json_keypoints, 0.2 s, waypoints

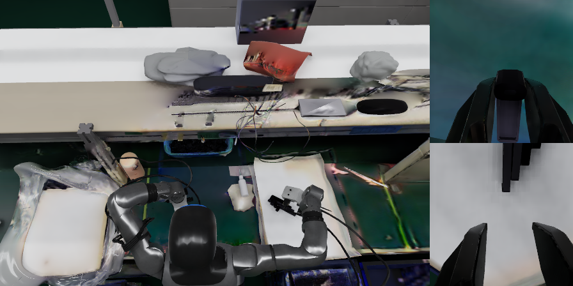R 185 -384 108, -2 -4 -100, 85 -53 0, 33. L 225 80 84, 0 1 -100, -29 96 1, 20. Camera -96 -29 1101, 51 -3 -86, -4 -100 1
{"right": {"points": [187.8, -380.0, 227.7, 163.1, -370.4, 107.8, 207.8, -398.1, 107.9]}, "left": {"points": [225.8, 79.7, 204.2, 219.5, 99.4, 84.3, 231.0, 61.3, 84.1]}}

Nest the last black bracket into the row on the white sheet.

{"right": {"points": [187.7, -380.2, 227.4, 162.8, -370.4, 107.5, 207.7, -398.3, 107.6]}, "left": {"points": [226.2, 77.8, 205.0, 222.4, 88.0, 85.1, 228.2, 68.9, 84.9]}}
